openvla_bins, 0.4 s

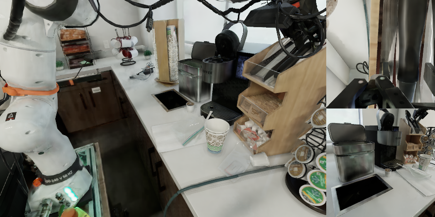R 411 -175 451, 64 61 47, -18 -47 86, 46. Camera 487, -9 -86 -50

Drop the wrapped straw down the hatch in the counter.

128 128 128 128 128 128 133
